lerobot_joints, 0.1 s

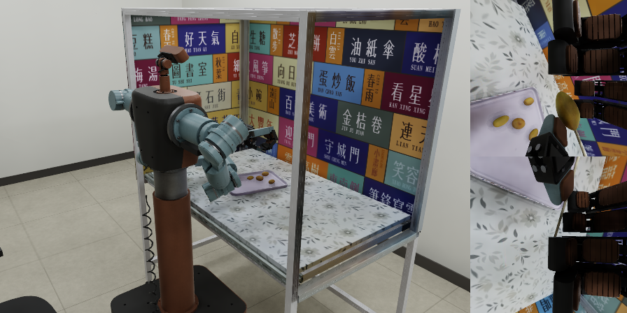R joints 125 -121 20 60 -67 -79 -118, 461 -60 216, 11 -19 -98, -87 45 -18, 3, tips -66 -83 96, -68 -96 101, -42 -97 92, -14 -82 62, 5 -92 53. L joints -85 -106 -82 87 -133 -35 -17, 511 116 198, 50 -7 -86, 86 -7 50, 25, tips -72 80 102, -71 113 107, -50 127 108, -12 83 62, 8 92 53. Camera -723 -1440 851, 56 76 -34, 81 -59 0
{"right_j1.pos": 124.6, "right_j2.pos": -120.5, "right_j3.pos": 20.2, "right_j4.pos": 60.0, "right_j5.pos": -67.2, "right_j6.pos": -79.2, "right_j7.pos": -117.9, "right_grip.pos": 2, "right_thumb_x.pos": -66.1, "right_thumb_y.pos": -82.6, "right_thumb_z.pos": 95.9, "right_index_x.pos": -67.7, "right_index_y.pos": -96.0, "right_index_z.pos": 101.4, "right_middle_x.pos": -42.5, "right_middle_y.pos": -97.2, "right_middle_z.pos": 92.2, "right_ring_x.pos": -14.1, "right_ring_y.pos": -81.6, "right_ring_z.pos": 62.3, "right_little_x.pos": 5.5, "right_little_y.pos": -91.8, "right_little_z.pos": 52.6, "left_j1.pos": -85.4, "left_j2.pos": -106.2, "left_j3.pos": -81.5, "left_j4.pos": 86.7, "left_j5.pos": -132.7, "left_j6.pos": -34.8, "left_j7.pos": -17.3, "left_grip.pos": 17, "left_thumb_x.pos": -71.7, "left_thumb_y.pos": 80.5, "left_thumb_z.pos": 101.9, "left_index_x.pos": -71.2, "left_index_y.pos": 112.7, "left_index_z.pos": 107.0, "left_middle_x.pos": -49.7, "left_middle_y.pos": 126.7, "left_middle_z.pos": 107.9, "left_ring_x.pos": -12.1, "left_ring_y.pos": 82.6, "left_ring_z.pos": 61.6, "left_little_x.pos": 8.3, "left_little_y.pos": 91.6, "left_little_z.pos": 52.7}

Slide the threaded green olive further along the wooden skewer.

{"right_j1.pos": 124.6, "right_j2.pos": -120.5, "right_j3.pos": 20.2, "right_j4.pos": 60.0, "right_j5.pos": -67.2, "right_j6.pos": -79.2, "right_j7.pos": -117.9, "right_grip.pos": 1, "right_thumb_x.pos": -66.4, "right_thumb_y.pos": -82.3, "right_thumb_z.pos": 96.4, "right_index_x.pos": -68.0, "right_index_y.pos": -96.7, "right_index_z.pos": 101.9, "right_middle_x.pos": -42.5, "right_middle_y.pos": -97.2, "right_middle_z.pos": 92.2, "right_ring_x.pos": -14.1, "right_ring_y.pos": -81.4, "right_ring_z.pos": 61.7, "right_little_x.pos": 5.5, "right_little_y.pos": -91.9, "right_little_z.pos": 52.8, "left_j1.pos": -85.5, "left_j2.pos": -105.9, "left_j3.pos": -81.8, "left_j4.pos": 86.8, "left_j5.pos": -132.8, "left_j6.pos": -34.9, "left_j7.pos": -17.5, "left_grip.pos": 19, "left_thumb_x.pos": -72.4, "left_thumb_y.pos": 80.6, "left_thumb_z.pos": 102.0, "left_index_x.pos": -71.0, "left_index_y.pos": 112.3, "left_index_z.pos": 106.8, "left_middle_x.pos": -49.5, "left_middle_y.pos": 126.2, "left_middle_z.pos": 107.8, "left_ring_x.pos": -12.1, "left_ring_y.pos": 82.3, "left_ring_z.pos": 61.0, "left_little_x.pos": 8.3, "left_little_y.pos": 91.7, "left_little_z.pos": 52.9}
